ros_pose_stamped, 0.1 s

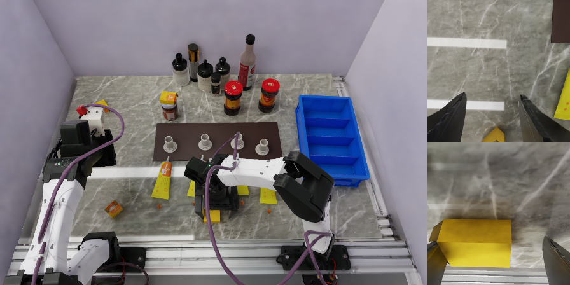R 139 -11 15, 1 0 -100, 1 -100 0, 80. L 265 318 189, 73 2 -69, 4 -100 1, 48. Camera -181 1 957, 53 -1 -85, -1 -100 0
right_pose: {position: {x: 0.1390, y: -0.0105, z: 0.0151}, orientation: {x: -1.000, y: -0.003, z: -0.003, w: 0.002}}
right_gripper: {position: 0.0795}
left_pose: {position: {x: 0.2646, y: 0.3178, z: 0.1885}, orientation: {x: -0.918, y: -0.021, z: -0.395, w: 0.005}}
left_gripper: {position: 0.0485}

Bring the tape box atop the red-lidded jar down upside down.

right_pose: {position: {x: 0.1405, y: -0.0098, z: 0.0182}, orientation: {x: -1.000, y: -0.002, z: -0.007, w: 0.002}}
right_gripper: {position: 0.0804}
left_pose: {position: {x: 0.2645, y: 0.3177, z: 0.1883}, orientation: {x: -0.918, y: -0.021, z: -0.395, w: 0.005}}
left_gripper: {position: 0.0483}
